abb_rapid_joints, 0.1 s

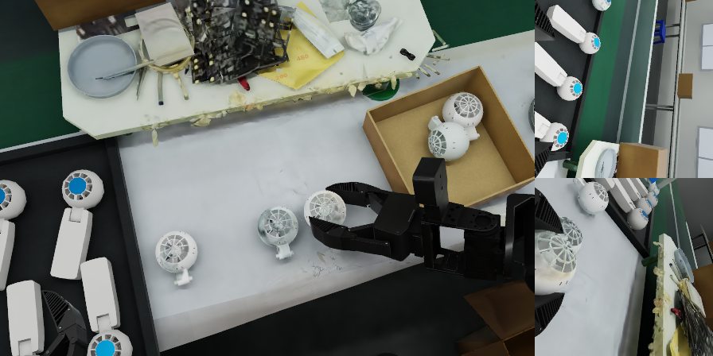R joints 41 -52 -3 -140 -62 15 -9, 358 -179 59, 77 49 -41, 35 -86 -37, 60. L joints 3 7 8 -156 15 77 -3, 474 224 200, 94 -14 -30, -14 -99 2, 94. Camera 233 21 889, 24 -19 -95, -61 -79 0
T_ROB_R: MoveAbsJ [41.4,-52.3,-3.5,-139.7,-62.4,14.6,-8.9], vmax, fine, tool0;
T_ROB_R: g_MoveTo 60.2;
T_ROB_L: MoveAbsJ [2.6,7.4,8.4,-156.2,15.2,76.6,-2.5], vmax, fine, tool0;
T_ROB_L: g_MoveTo 94.4;

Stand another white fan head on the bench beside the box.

T_ROB_R: MoveAbsJ [39.8,-51.1,-0.7,-137.0,-60.3,13.7,-7.6], vmax, fine, tool0;
T_ROB_R: g_MoveTo 47.9;
